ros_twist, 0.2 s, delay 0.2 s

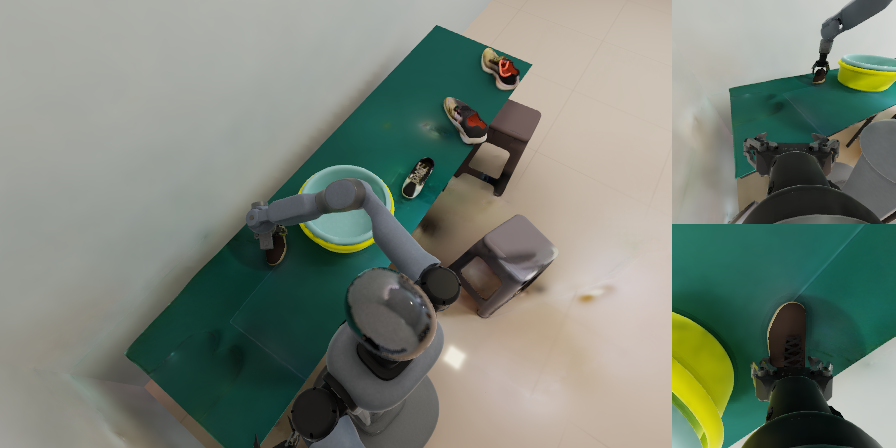R 634 -92 30, 21 -16 -96, 58 82 -1, 85. L 92 334 124, 78 -21 -59, -27 -96 -1, 103. Camera -35 185 1388, 34 -33 -88, -69 -72 0

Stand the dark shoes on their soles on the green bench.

right_twist: {linear: {x: 0.000, y: 0.000, z: 0.008}, angular: {x: 0.00, y: 0.00, z: 0.00}}
right_gripper: {position: 0.101}
left_twist: {linear: {x: 0.000, y: 0.000, z: 0.000}, angular: {x: 0.00, y: 0.00, z: 0.00}}
left_gripper: {position: 0.103}
